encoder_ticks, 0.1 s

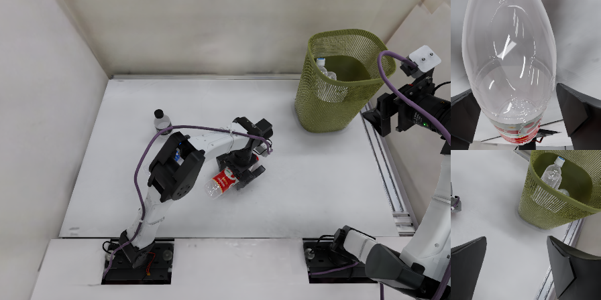R joints -26 66 98 -67 -44 -40, 269 -317 394, 83 36 -42, 49 -84 24, 72. L joints -49 130 103 -66 0 1, 255 17 19, -4 5 -100, -76 -65 0, 86. Camera -110 41 852, 50 0 -87, -1 -100 0
1755,2794,3163,1290,1550,1589,72,1494,3526,3216,1299,2042,2055,86

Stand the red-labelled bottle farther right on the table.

1755,2794,3163,1290,1550,1589,73,1495,3511,3196,1304,2036,2068,86
